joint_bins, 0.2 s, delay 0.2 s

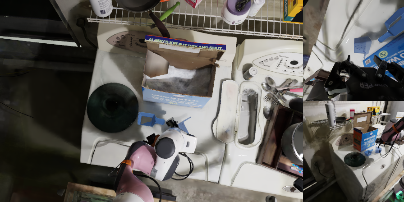R joints -28 -15 2 -158 -12 166 35, 428 -201 94, 30 -21 -93, 75 66 9, 88. Camera 256 -96 1401, 21 4 -98, 17 -98 0

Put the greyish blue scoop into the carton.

123 139 130 132 115 135 138 255
